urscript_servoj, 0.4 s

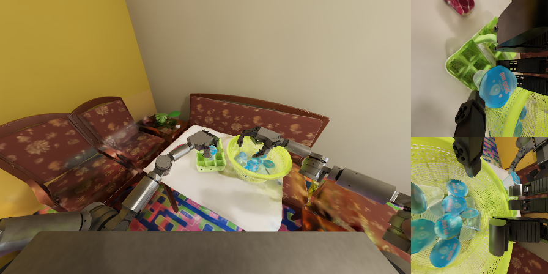R joints -69 47 -138 93 -5 25 -122, 504 -245 214, -14 44 -89, -91 -41 -6, 72, tips -59 -52 145, -79 -134 144, -55 -153 142, -6 -90 64. L joints -114 -101 -70 71 -67 -23 -112, 536 -33 162, -12 -24 -96, 94 -33 -3, 43, tips -57 81 130, -66 140 126, -33 139 122, -11 105 32. Torso joints 33. Base. Camera 55 -2 664, 78 0 -63, 0 -100 1
servoj([-1.1991, 0.8174, -2.4167, 1.6224, -0.0911, 0.4431, -2.1355]) # right
rq_move(107) # right
set_thumb([-0.059, -0.052, 0.145]) # right
set_index([-0.079, -0.134, 0.144]) # right
set_middle([-0.055, -0.153, 0.142]) # right
set_ring([-0.006, -0.090, 0.064]) # right
servoj([-1.9881, -1.7710, -1.2166, 1.2354, -1.1772, -0.4064, -1.9509]) # left
rq_move(169) # left
set_thumb([-0.057, 0.081, 0.130]) # left
set_index([-0.066, 0.140, 0.126]) # left
set_middle([-0.033, 0.139, 0.122]) # left
set_ring([-0.011, 0.105, 0.032]) # left
set_torso([0.033])
set_base([0.000, 0.000, 0.0000])

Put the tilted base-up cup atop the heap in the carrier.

servoj([-1.1713, 0.8071, -2.4892, 1.4997, -0.3609, 0.6211, -2.0442]) # right
rq_move(103) # right
set_index([-0.079, -0.133, 0.144]) # right
rq_move(186) # left
set_thumb([-0.057, 0.080, 0.130]) # left
